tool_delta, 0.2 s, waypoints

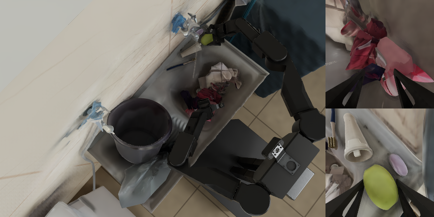R 260 1386 660, -61 80 2, -12 -11 99, 72. L 247 1478 269, 14 92 37, 30 31 -90, 67. Camera 1615, -1 99 17, 100 1 0

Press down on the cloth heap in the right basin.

R500500500500500500473 L494506513499499499491
